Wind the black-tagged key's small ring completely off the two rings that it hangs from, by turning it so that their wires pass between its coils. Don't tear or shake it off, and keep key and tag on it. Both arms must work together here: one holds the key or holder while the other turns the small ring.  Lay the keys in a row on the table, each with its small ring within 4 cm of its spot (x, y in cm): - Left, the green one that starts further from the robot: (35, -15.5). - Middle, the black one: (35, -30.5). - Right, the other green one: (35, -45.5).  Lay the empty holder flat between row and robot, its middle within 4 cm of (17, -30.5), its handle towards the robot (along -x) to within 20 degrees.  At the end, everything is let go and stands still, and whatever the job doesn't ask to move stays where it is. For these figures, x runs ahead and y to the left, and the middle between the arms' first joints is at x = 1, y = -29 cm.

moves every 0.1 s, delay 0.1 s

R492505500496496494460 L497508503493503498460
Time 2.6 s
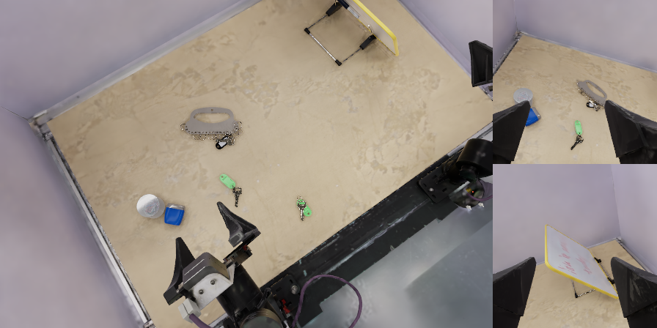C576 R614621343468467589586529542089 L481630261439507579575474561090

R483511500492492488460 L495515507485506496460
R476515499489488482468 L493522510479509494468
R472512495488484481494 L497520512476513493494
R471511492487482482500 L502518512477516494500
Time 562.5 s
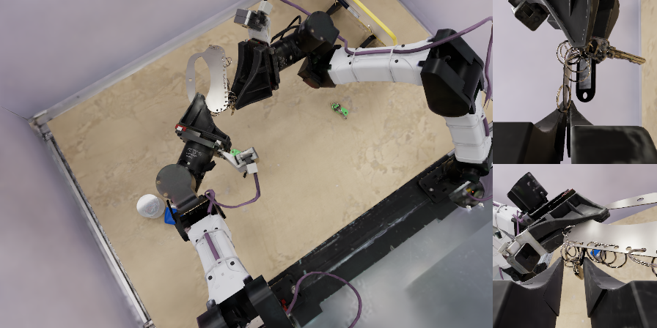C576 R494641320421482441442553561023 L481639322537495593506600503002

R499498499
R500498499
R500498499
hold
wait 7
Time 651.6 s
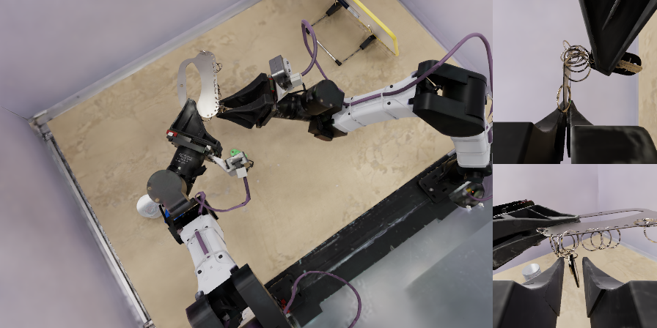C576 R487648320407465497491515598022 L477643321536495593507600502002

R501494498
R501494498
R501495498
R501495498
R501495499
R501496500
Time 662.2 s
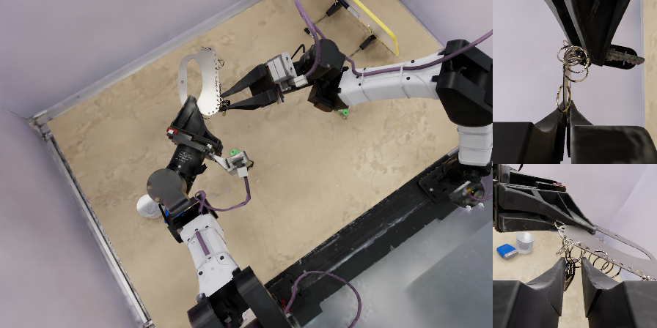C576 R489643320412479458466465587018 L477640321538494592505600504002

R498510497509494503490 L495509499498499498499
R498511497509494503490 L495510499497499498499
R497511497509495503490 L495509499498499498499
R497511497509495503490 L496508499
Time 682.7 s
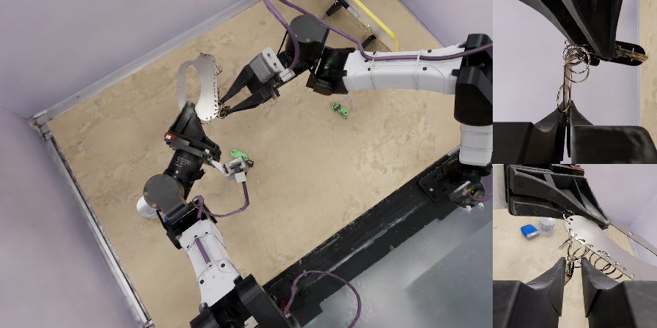C576 R488645317417501444446468578018 L476641319538495593506600502002

R499499502
R499499502
R499499502
R500499502499500499490 L500501501
R500499501499499498490 L500501502
R500499501499498497490 L499501502
R499498501499498496490 L499500503
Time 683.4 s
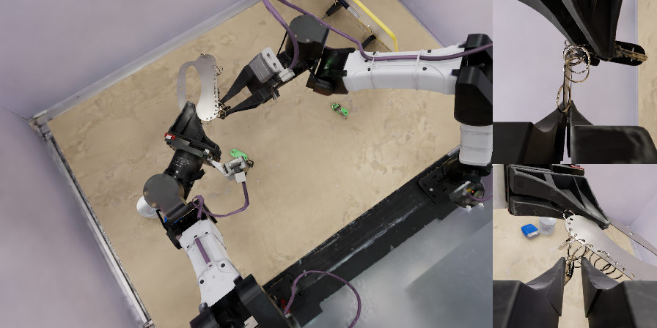C576 R488646317417501444446469578018 L477641319538496593507600502002

R499498501499497496490 L499499503
R500498501499497496490 L498499503
R500499501499496497490 L498501504
R500500500499496497490 L498502504
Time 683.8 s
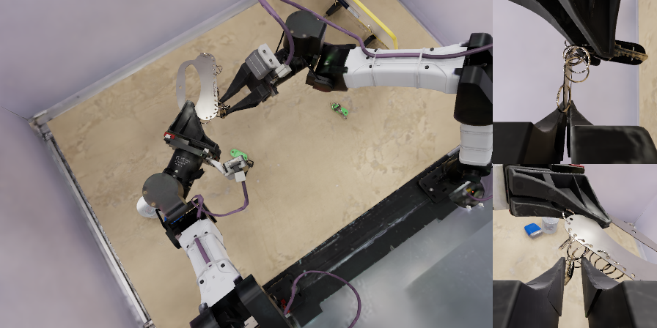C576 R488645318418504443444473579018 L476641319538496593507600502002

R500501500499495496490 L498502504
R501501500499495496490 L498503505
R501502500499495496490 L498504505
R501502500499496496490 L497504505
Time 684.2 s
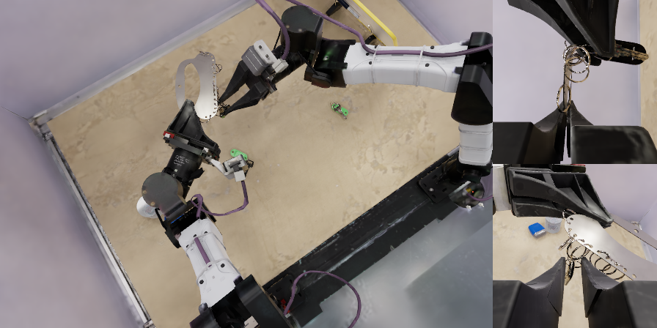C576 R488645318419505441442476578018 L476640319538496593506600502002

R501503499499496496490 L497505506
R501503499500495496490 L497506506
R502503499500495496490 L497506506
R502504499500495496490 L496506506
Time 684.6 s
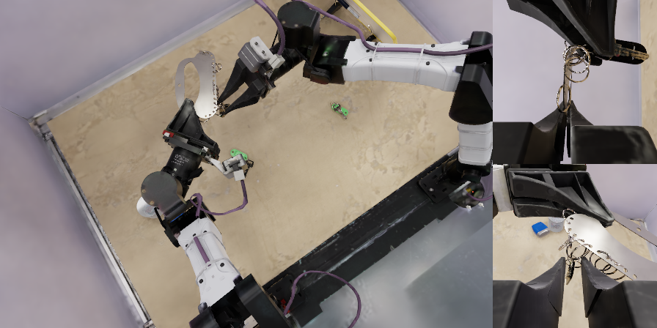C576 R488644318420508440440480577018 L476640319538495592506600502002

R502503498500495496490 L496506506
R502503498500494496490 L496505507
R502503498500494496490 L496505506
R502503497500494496490 L495505506
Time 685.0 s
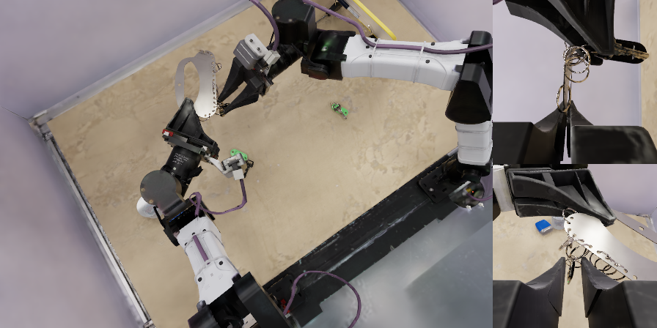C576 R488645318422511439438484577018 L476640320538496592506600502002

R502503497500495498490 L496506506
R502503497500496499490 L496506506
R502503497501496500490 L496506505
R502502497501496500490 L496505505
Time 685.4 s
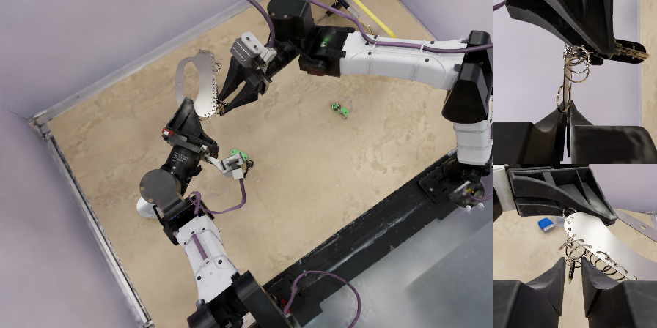C576 R488645319423513438437486576018 L476640320539496592506600502002

R502501497501496501490 L496504504
R502499495500496501490 L496501503
R502497494500497502490 L496499501
R501496494500497501490 L496498501
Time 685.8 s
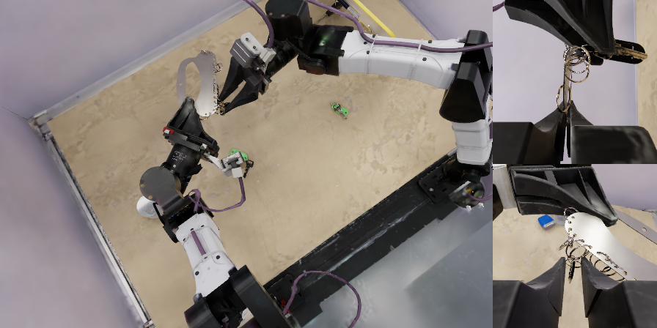C576 R488646319423514437436486575018 L476642321540497592507600501002

R501496494 L496498500
R501496494 L496498500
R501497495 L496499500
R501497495 L496500500
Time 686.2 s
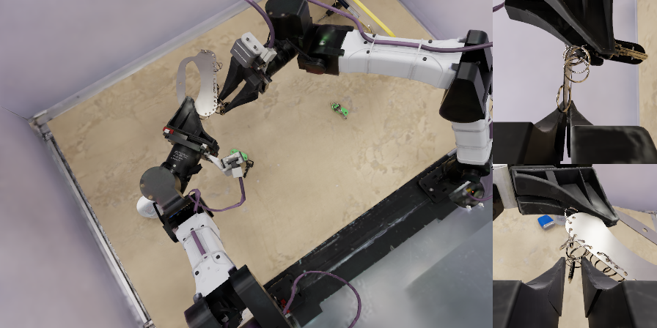C576 R488646319424513437435485575018 L476641321540496592507600501002

R501498495 L496500500
R501498495 L496501500
R501499495 L496501500
R501499496 L496501500
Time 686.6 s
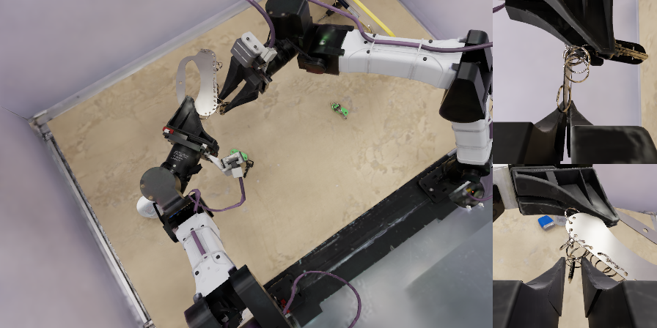C576 R488646319424513437435485575018 L476641321540496592506600502002

R501499497 L497502501
R501499498 L497502500
R501499498 L497502501
R501500498 L497502500
L497502500
L497502500
L497502501
L496502502
L496502503
L496501503
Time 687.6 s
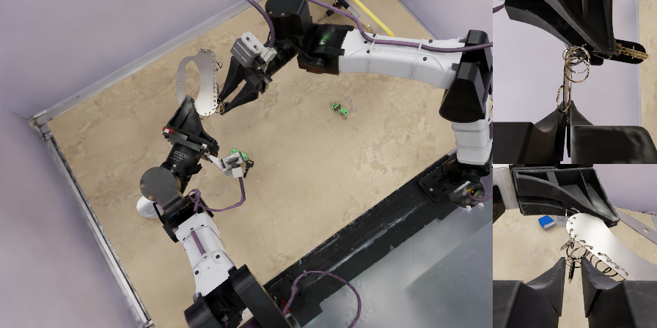C576 R488646319424513436435485575018 L476641321540496592506600502002

R501498499 L496500503
R501498498 L496499503
R501498498 L495499504
R501498497 L495499504
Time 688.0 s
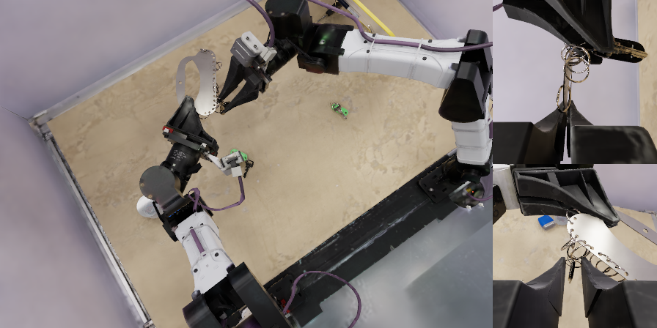C576 R488646320424513437435485575018 L476642322540496592507600502002

R501498497 L495499504
R501498496 L495499504
R501498495 L495499503
R500498495 L494499502
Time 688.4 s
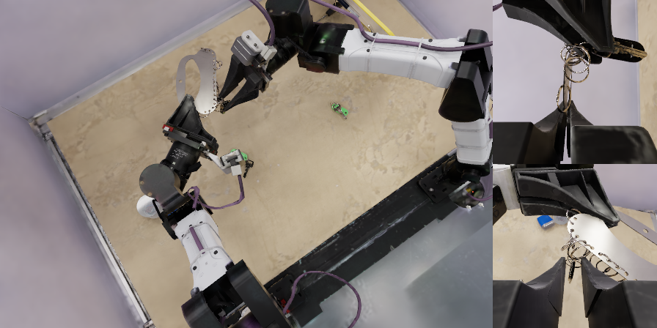C576 R488646320423513437436485575018 L476642323540496591507600502002

R500498494 L494499502
R500498494 L495499502
R500498494 L495499501
R501497494 L494498501
R501497494 L495498501
R500497494 L495499501
R500497494 L495498501
R500497494 L495499501
R501497494 L495498501
R501498494 L495499501
R500497494 L495499501
R500497494 L495499502
R501497494 L495500502
R500497494 L495500502
R500497494 L495501502
R500497493 L495501503
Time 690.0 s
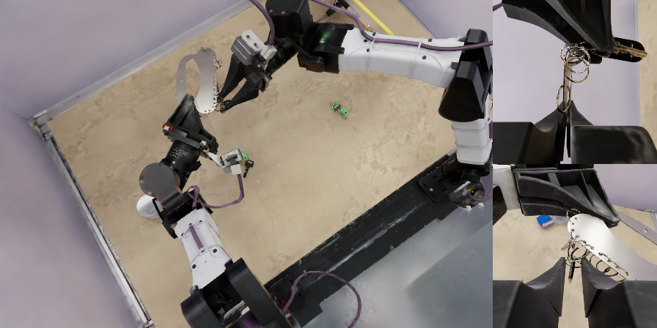C576 R488646321423514437436486575018 L476642323540496591507600501002

R501497493 L495501503
R501496493 L495501503
R501496493 L495501503
R501496492 L495502503
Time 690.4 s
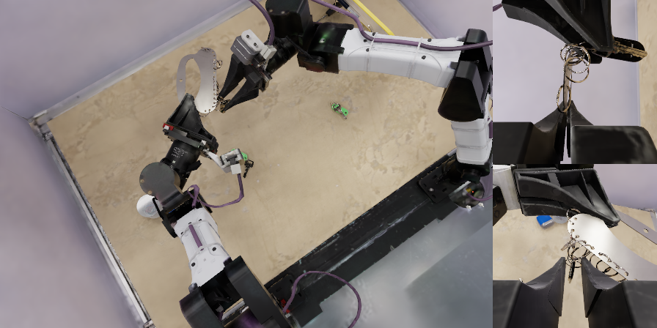C576 R488647321423514437436486575018 L476642323541496591507600502002

R500496492 L495502503
R500496492 L495502502
R500496491 L495502502
R500495491 L495502502
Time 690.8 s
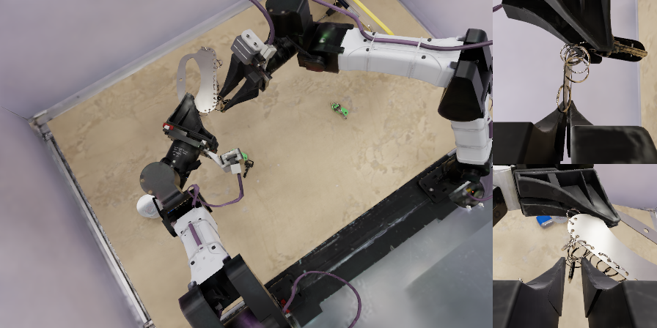C576 R488647321423514437436486575018 L476642324541495591506600502002

R500495491 L495502502
R501495491 L495502502
R501495491 L495502502
R500495491 L495502502
R500495491 L495502502
R500495491 L495502502
R501495491 L495502502
R500495491 L495502502
R500495491 L495502502
R500495491 L495502502
R501496491 L496501500
R501496492 L497501498
R502496492501498500490 L499501496
R503497492 L501501494
R504498492503498498490 L503501493
R505498493503498497490 L505501491
R506499493504498496490 L507502490
R506500495505499496490 L508501489
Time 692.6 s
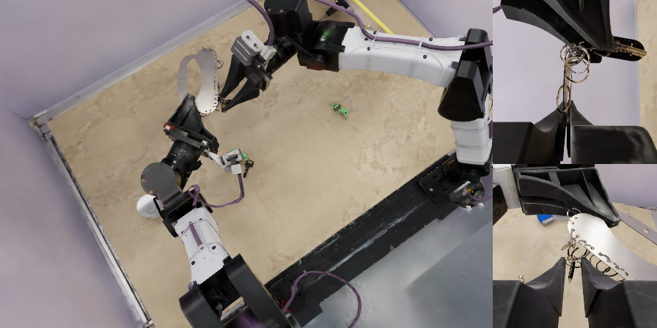C576 R489647321424515437435486575018 L476643324541496591506600502002

R507501497506499496490 L509501489
R507501498506500496490 L510501488
R507502500507501495490 L510502490
R507503502508501495490 L510504491
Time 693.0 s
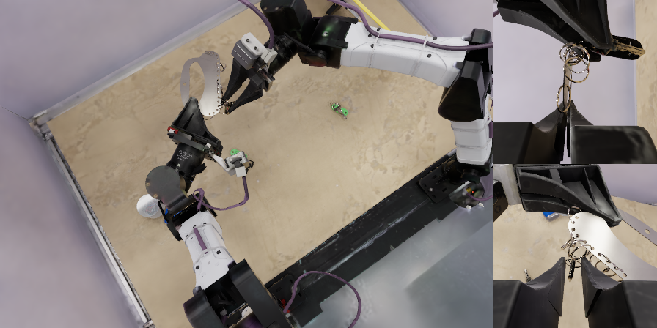C576 R491647320426520436433486573018 L478643322540496592507600501002

R507503504509502494490 L510504493
R507505505510503494490 L509506494
R507507507510503493490 L509509494
R507509507510504493490 L509511494
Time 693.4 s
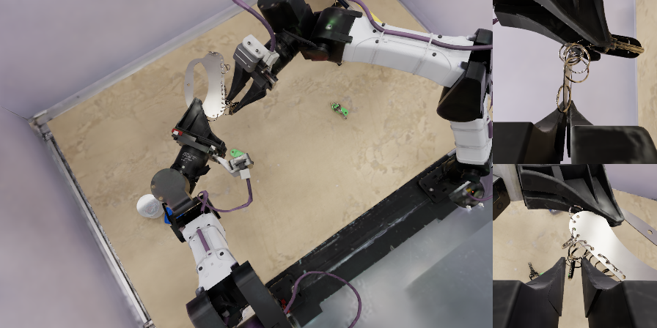C576 R493647320429526435430485570018 L480643321540495591506600503002

R507509508511504492490 L509512495
R507510509511504492490 L509513495
R507509509512504492490 L509513495
R507510509512504492490 L509515495
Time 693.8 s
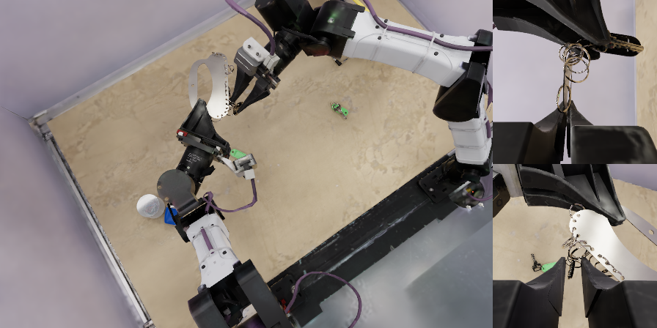C576 R495648320431533435428485568018 L482644321540494592506600503002

R508511510512505491490 L509516495
R507511510512505492490 L509517495
R507512511512505492490 L509518495
R507512511513505492490 L509519495
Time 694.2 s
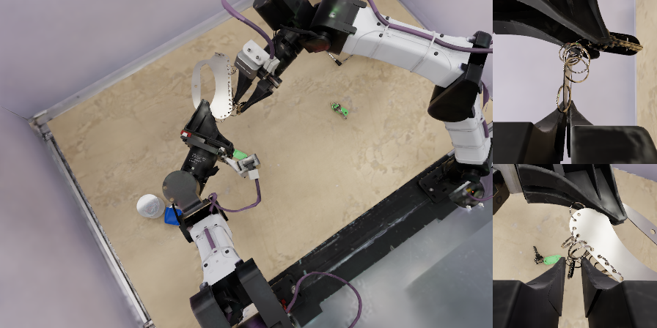C576 R497649320433538436427485567018 L483645321539494592506600504002

R506512511512505492490 L508519496
R506511512512505492490 L508520496
R506510512512505492490 L507520496497500499499
R506510511511505493490 L507519495497500499499
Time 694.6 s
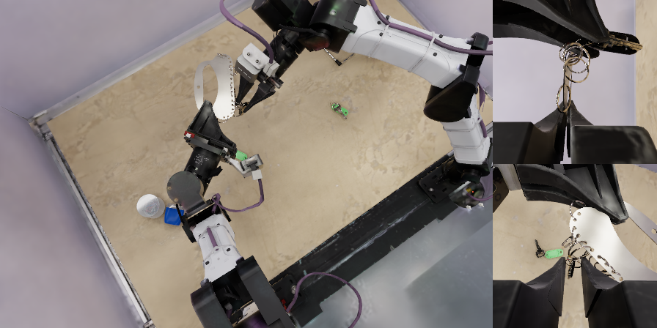C576 R498650321435544437426485566018 L485646322539493592505600505002

R506509511511505494490 L507519495497500499499
R505508511510505494490 L507519495496500499499
R504507511510505495490 L506517495496500499499
R503505511509505496490 L505516495496500499499
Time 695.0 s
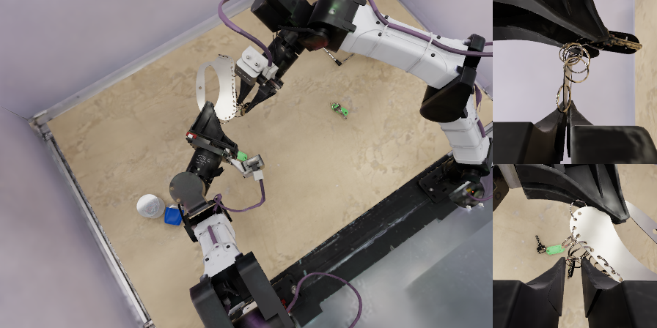C576 R499651321437547438426486565018 L485647322539493592505600505002

R503505511509506496490 L505516495496500499499
R503505511509506496490 L505516495496500498499
R503505510508506496490 L505516495496500498499
R503504511507505497490 L505514495496500499499
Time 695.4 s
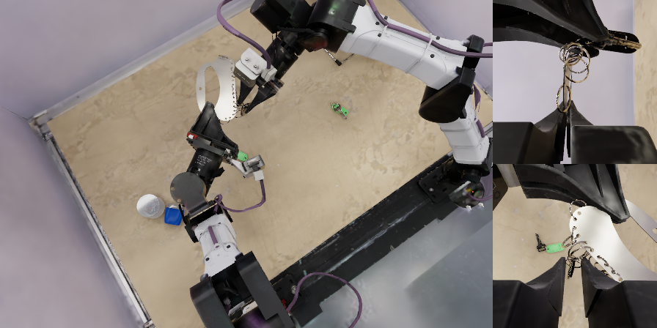C576 R499652321437549439426486565018 L485648321538494592505600505002

R502501511506504499490 L504510497497501499499
R501497510505503500490 L503507498
R500495509504503501490 L503504499
R500494508503503501490 L503503499
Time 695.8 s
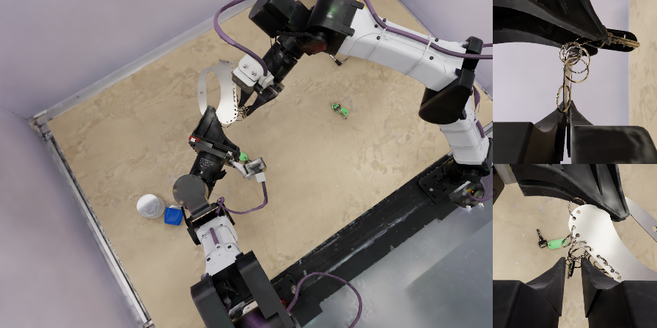C576 R500654320438552441426486565018 L486650321537495593505600503002

R499494508503503502490 L503503499
R499494508503502502490 L503502499
R499494507502502502490 L502502499
R498495506 L502502499
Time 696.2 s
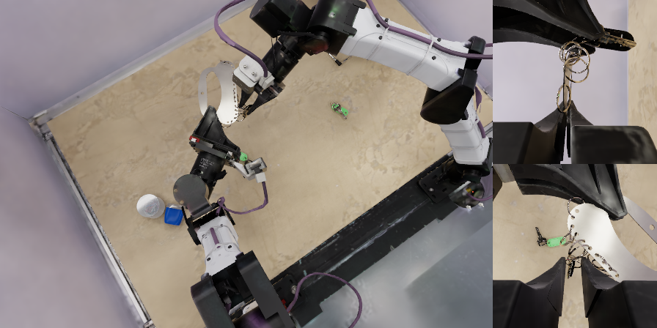C576 R500654321438554443426485566018 L486651321537495593505600503002

R498495505 L502502499
R498495505 L502501499
R498496505 L502501499
R498496504 L502501499
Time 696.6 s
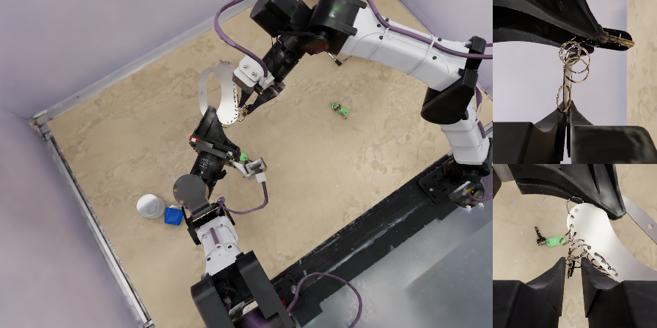C576 R500654321438554443427485566018 L486651321537495593506600503002

R498496504 L502501499
R498496504 L502501499
R499497503 L502501499
R499498503 L502501499
R499498502
R499498502
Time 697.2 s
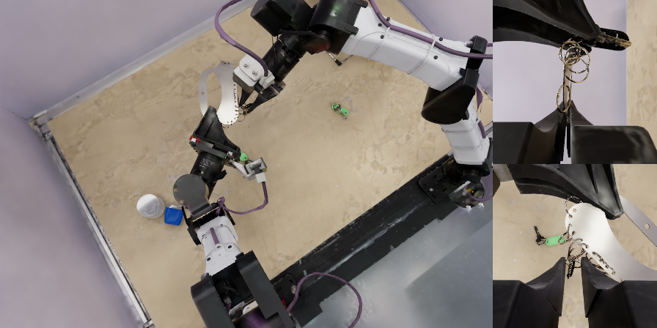C576 R500653321437554444427484566018 L486651321538496593506600502002

hold
hold
hold
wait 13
L499499501
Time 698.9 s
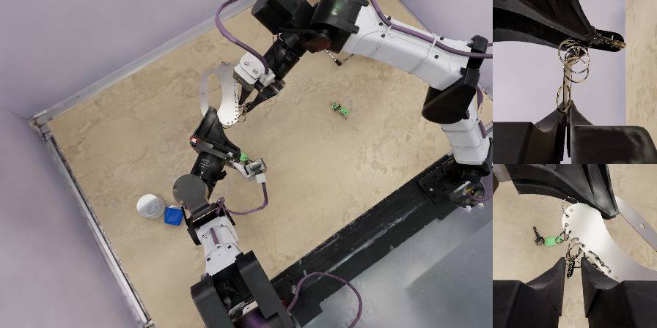C576 R500653322437554444427484567018 L486651320538496592506600502002

L498499502
L497499504
L497499505
L496499506
L495499507
L495499508
L494499509
L494499510
L494499511
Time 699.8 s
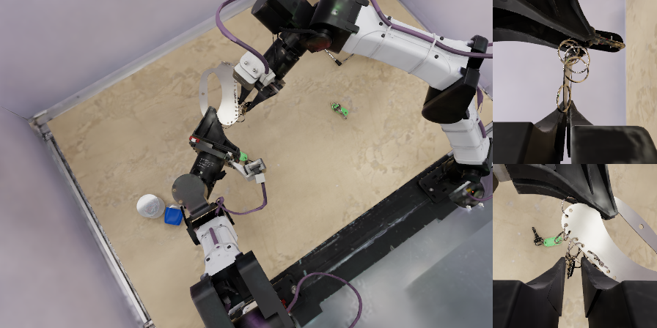C576 R500653322436553444427483567018 L486651320539496592506600502002

R501502498 L494499511
R501502498 L493499511
R501502497 L493499511
R501502497 L493499511
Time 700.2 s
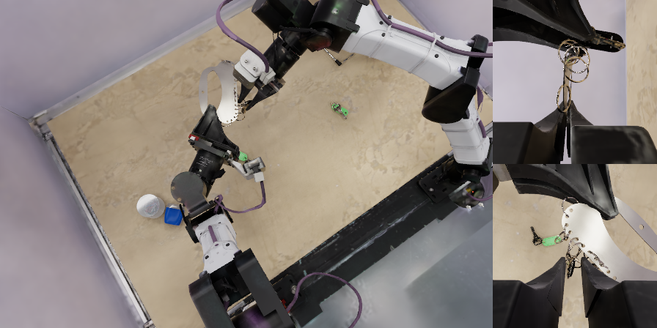C576 R500653323436553444428483567018 L486651321540496592506600502002

R501502496 L493499510
R501502496 L493499510
R501502496 L494499509
R501502496 L494500509
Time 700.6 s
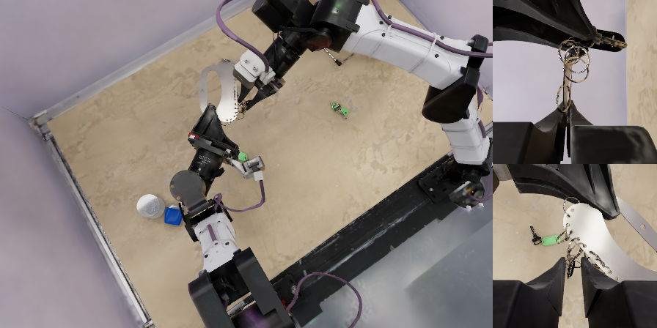C576 R500653323436553445428483567018 L486651322540496592506600502002

R501501496 L494500509
R501501496 L494500508
R501501496 L495500505
R502500495 L496501503
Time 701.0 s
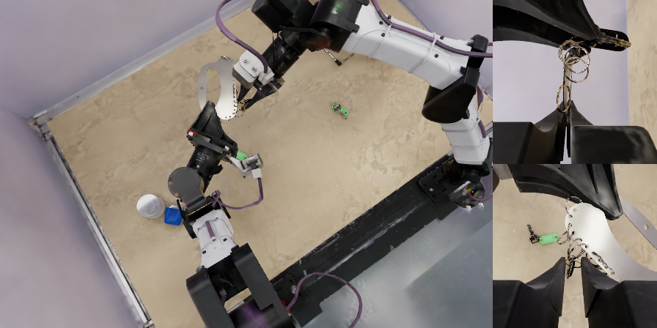C576 R499653324435554446429482568018 L485650323541496591505600502002

R502500494 L496501502
R502499494 L496501502
R502499494 L496501502
R502499495 L496501502
R502499495 L497501501
R502498495 L497501501
R501498495 L496501501
R501498496 L496501500
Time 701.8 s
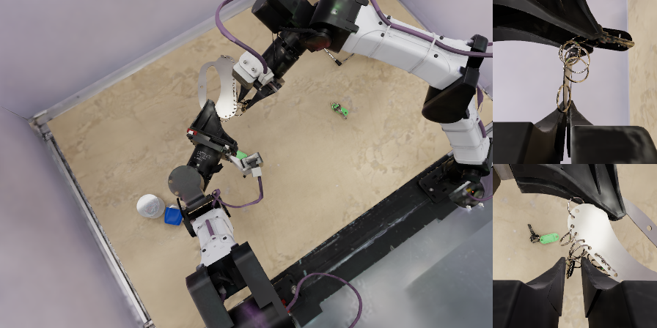C576 R499654324436554446429482568018 L485650324541496591506600502002

R501498496 L496501500
R501498496 L497501500
R501498496 L497501500
R501498496 L497501500
R501498496 L497501500
R500498497 L497501500
R501499498 L497501500
R501499498 L497501500
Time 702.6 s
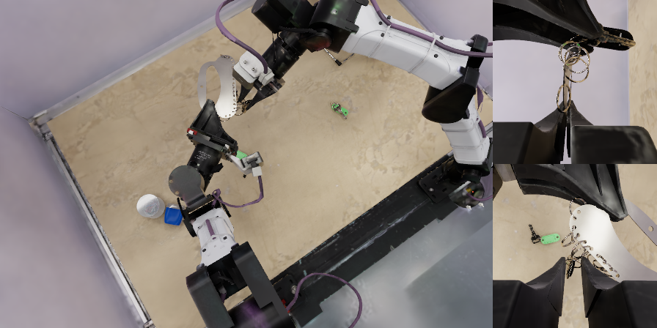C576 R500653324436554446428483568018 L485650324540496591506600502002

R500499498 L497501500
R500499498 L497501500
L498501500
L498501501
L498501502
L498501502
L498500503
L498500504
L498500504
L498501505
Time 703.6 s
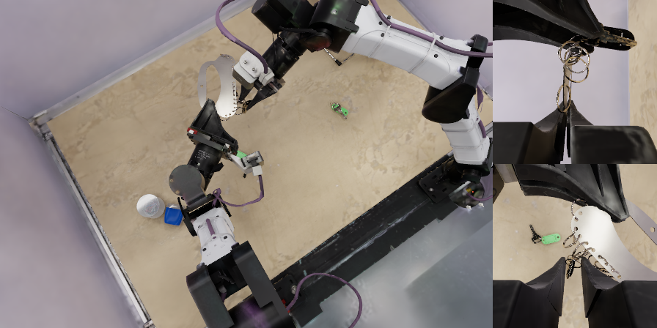C576 R500653323436554446428483568018 L485651325540496592506600502002

L498500505
L499499505
L499499505
L498499505
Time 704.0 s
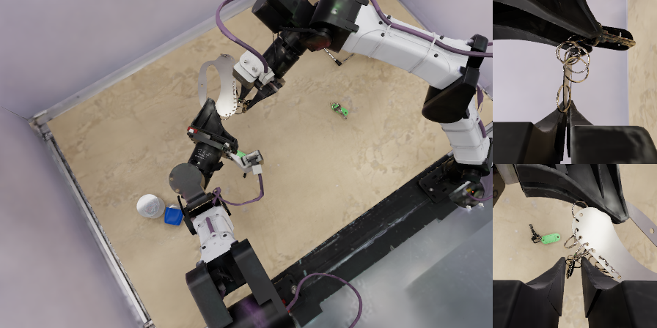C576 R500654324436554446428483568018 L485651325540496592506600502002

L498499504
R500498499 L499498504
R500499498 L499498503
R500498498 L499498503
R500499498 L498498503
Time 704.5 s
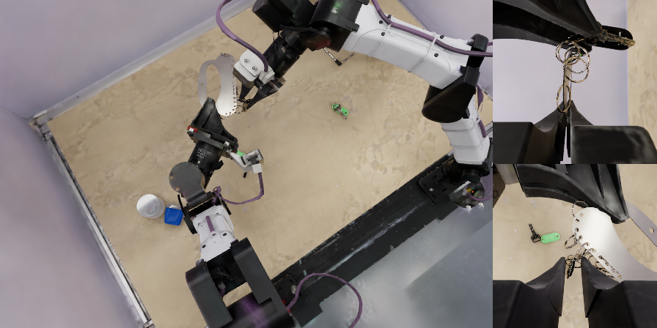C576 R500653324436554446429483568018 L485651326540496592506600502002

R500499497 L498498502
R499499497 L498498501
R499499497 L498498501
R499499496 L498498501
R500499496 L499498501
